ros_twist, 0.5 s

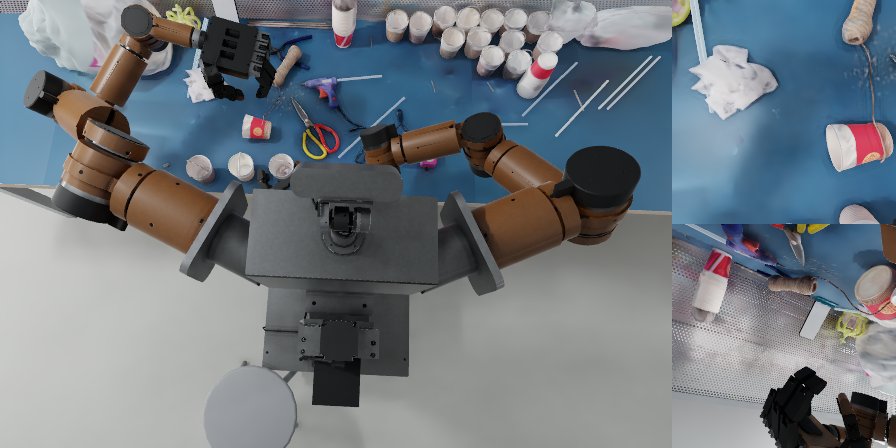R 211 179 64, 91 40 -9, 33 -86 -39, 81, tips -93 -68 154, -127 -153 153, -102 -172 151, -37 -90 44, -19 -109 35. L 372 269 206, -18 8 -98, 47 -87 -16, 43, tips -95 77 146, -98 119 152, -75 138 150, -37 90 43, -18 109 35. Camera -225 2 1251, 22 1 -97, 5 -100 0

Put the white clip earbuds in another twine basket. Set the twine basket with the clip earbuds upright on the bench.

right_twist: {linear: {x: -0.024, y: -0.011, z: 0.002}, angular: {x: 0.00, y: 0.00, z: 0.00}}
right_gripper: {position: 0.089}
right_thumb: {thumb_x: 0.000, thumb_y: 0.004, thumb_z: 0.003}
right_index: {index_x: -0.010, index_y: -0.011, index_z: -0.001}
right_middle: {middle_x: -0.011, middle_y: -0.013, middle_z: -0.002}
right_ring: {ring_x: 0.000, ring_y: 0.000, ring_z: 0.000}
right_little: {little_x: 0.000, little_y: 0.000, little_z: 0.000}
left_twist: {linear: {x: 0.000, y: 0.000, z: 0.000}, angular: {x: 0.00, y: 0.00, z: 0.00}}
left_gripper: {position: 0.042}
left_thumb: {thumb_x: 0.000, thumb_y: 0.000, thumb_z: 0.000}
left_index: {index_x: 0.000, index_y: 0.000, index_z: 0.000}
left_middle: {middle_x: 0.000, middle_y: 0.000, middle_z: 0.000}
left_ring: {ring_x: 0.000, ring_y: 0.000, ring_z: 0.000}
left_little: {little_x: 0.000, little_y: 0.000, little_z: 0.000}
